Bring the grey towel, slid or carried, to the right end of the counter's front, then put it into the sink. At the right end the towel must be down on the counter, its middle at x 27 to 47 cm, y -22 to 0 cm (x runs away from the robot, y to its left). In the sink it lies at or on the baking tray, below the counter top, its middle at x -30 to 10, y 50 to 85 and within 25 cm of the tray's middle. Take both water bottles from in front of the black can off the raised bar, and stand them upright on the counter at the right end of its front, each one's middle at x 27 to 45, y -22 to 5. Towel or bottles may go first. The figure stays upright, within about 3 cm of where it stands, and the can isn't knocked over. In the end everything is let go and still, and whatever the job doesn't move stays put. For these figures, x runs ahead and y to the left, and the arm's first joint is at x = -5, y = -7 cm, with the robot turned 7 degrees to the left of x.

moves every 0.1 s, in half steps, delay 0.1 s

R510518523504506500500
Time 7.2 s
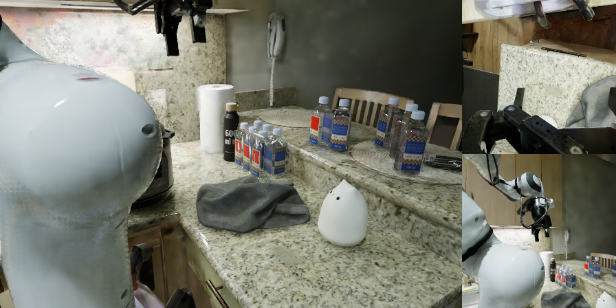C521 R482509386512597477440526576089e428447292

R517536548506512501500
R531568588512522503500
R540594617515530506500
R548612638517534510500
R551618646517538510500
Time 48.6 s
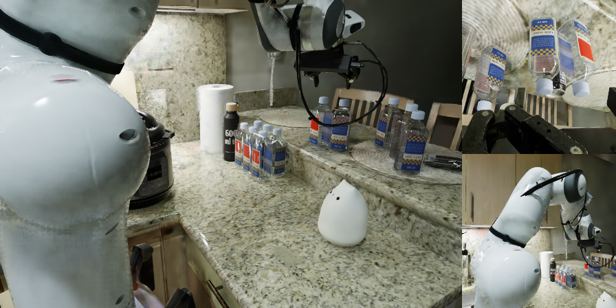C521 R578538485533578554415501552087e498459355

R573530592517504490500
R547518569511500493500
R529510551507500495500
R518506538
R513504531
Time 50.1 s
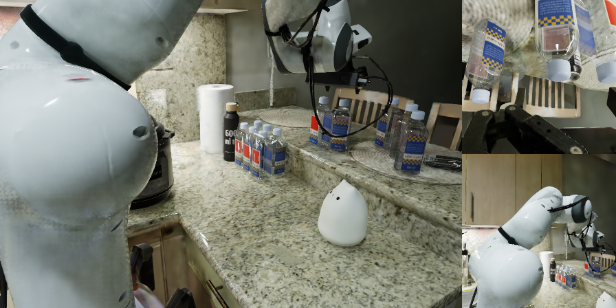C521 R589543499538571560416500554087e505474366

R497502494
R497502494
R497502494
R496502496
R496502496
R496500496
R496500496
R496500496
R496500496
R496498496
R496498496
R498498496
R498498498
hold
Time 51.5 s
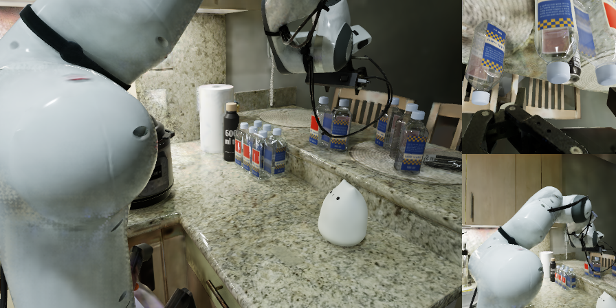C521 R589543499538571559416500554087e505474366

hold
hold
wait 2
R507514507496498504493
R513528513491498507493
R520536522489498507487
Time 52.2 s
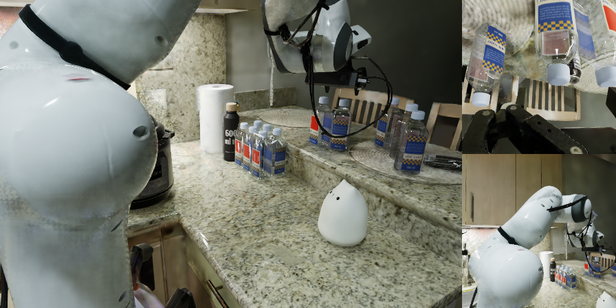C521 R588544498538573558416500554083e505474366

R526540537491498507493
R529542549495498506488
R530546555500496502494
R530542555504496500490
R529540553506496501500
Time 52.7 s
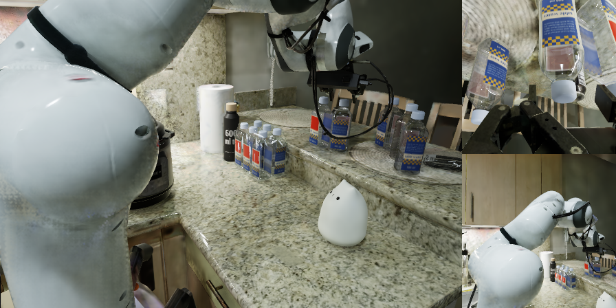C521 R591551500535578552416501555066e507480369

R526528543506498501495
R520516536506498501500
R515508530
R511504525
R510504523
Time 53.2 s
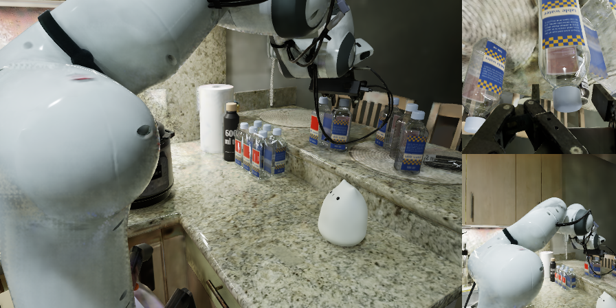C521 R592554503535578552416501555060e509486372

R510506521
R510504521
R510496517
R511488513
R507482509
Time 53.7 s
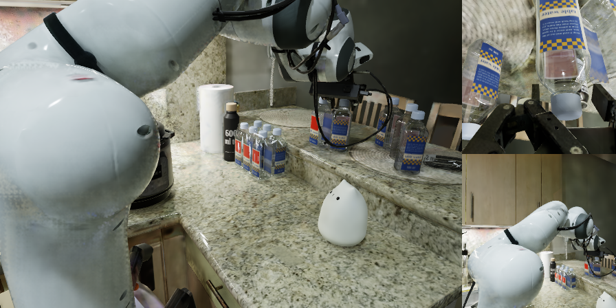C521 R593556505534578553416500554060e509489373

R504484504
R500492500500500500490
R498500498500500500490
R498504496498500500486
R498504496498500500494
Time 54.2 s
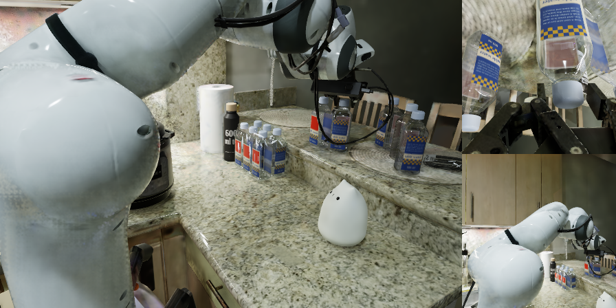C521 R594554506534577554416500554050e510490373

R498504496498500500460
R498504498500500500460
R498502498500500500460
R498502498500500500469
R498502498500500500469
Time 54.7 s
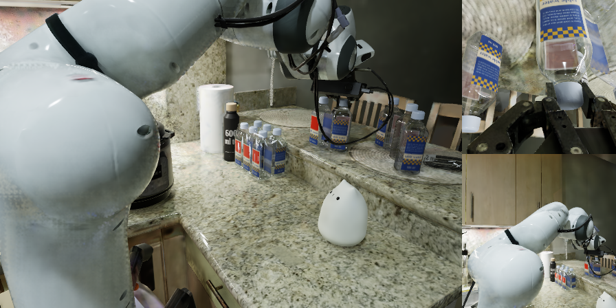C521 R594554506534577554416500554031e510490373

R498502498500500500469
hold
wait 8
R498480498
R500458498
R499420494
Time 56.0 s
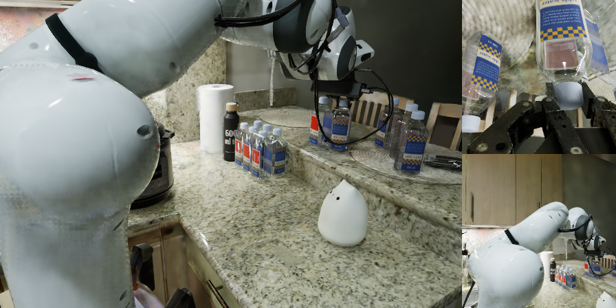C521 R594554506534577554416500554031e509490373

R497384490
R487358467500496500490
R478344445500494500490
R458370403494480501490
R441400369490468503490
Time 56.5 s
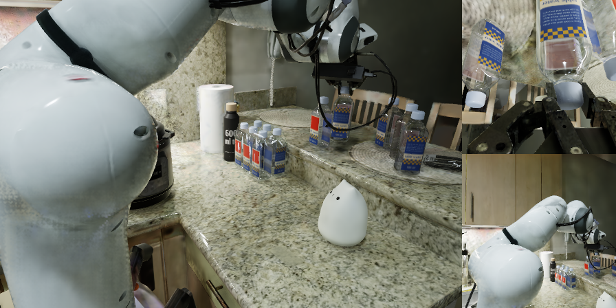C521 R593542503533577555415499552031e508482369

R426432341486462503490
R420452327486460503490
R414462320486462501490
R412464322488462499490
R414462324488464497490
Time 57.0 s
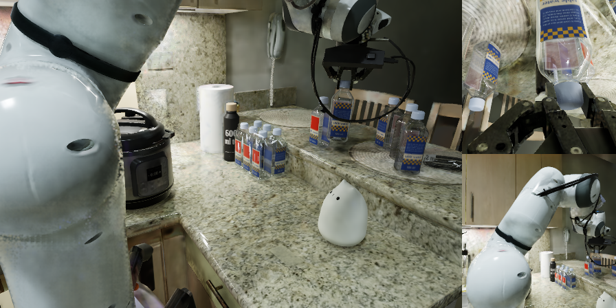C521 R582536478516582556405497531031e505460348

R418458327488466497490
R423454331492472495490
R429450336497478492490
R430448338501482490490
R430448340503484488490
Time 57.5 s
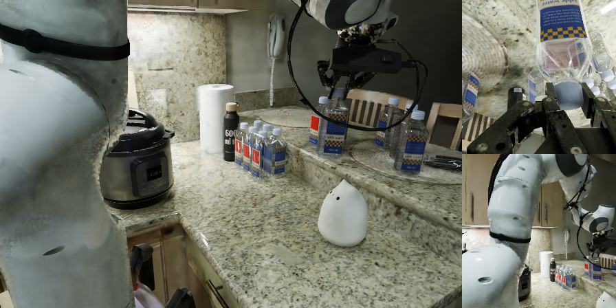C521 R567537447501584555401494511031e489445332

R432444344503486488490
R431440348505486486490
R433434354505486486490
R432432358507486487490
R432432366509484487490
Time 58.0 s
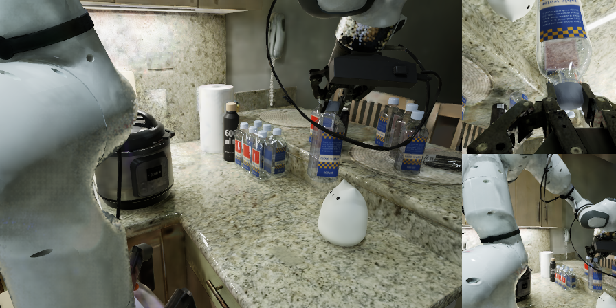C521 R554539416496583555400494502031e460439329

R429434372511482487490
R428448378513480489490
R428462382513478489490
R436492399513482491490
R447520412513486491490
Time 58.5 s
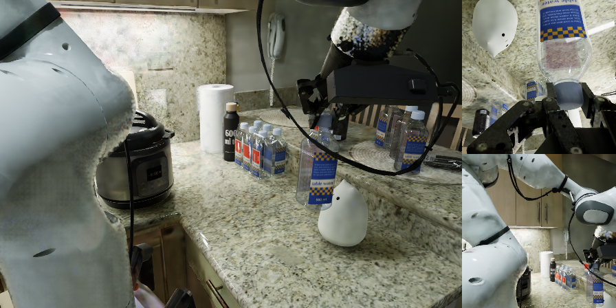C521 R541540387492581558400495492031e439441325

R464552444511490491490
R479574470511492493490
R500588500509494491490
R518598518509496493490
R529592529509496493490
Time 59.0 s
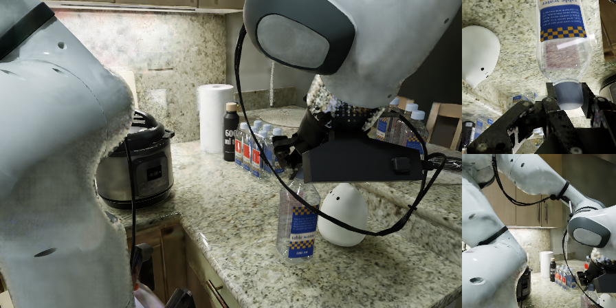C521 R530559372491579561401497489031e438441323

R537584534509496495490
R540566538508494497490
R544552541508494497490
R548532543507496495490
R554520546507496493490
